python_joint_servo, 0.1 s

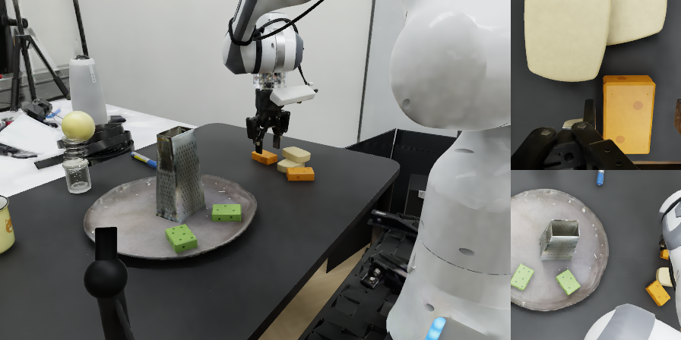R joints -30 48 -11 -89 13 135 -33, 549 -435 43, -1 1 -100, 23 97 1, 62. Camera -17 438 427, 52 -75 -40, -82 -57 1
arm.servo_j([-0.516, 0.842, -0.186, -1.546, 0.224, 2.362, -0.570])
arm.gripper.move(0.062)

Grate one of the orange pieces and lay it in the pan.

arm.servo_j([-0.516, 0.862, -0.184, -1.530, 0.225, 2.385, -0.565])
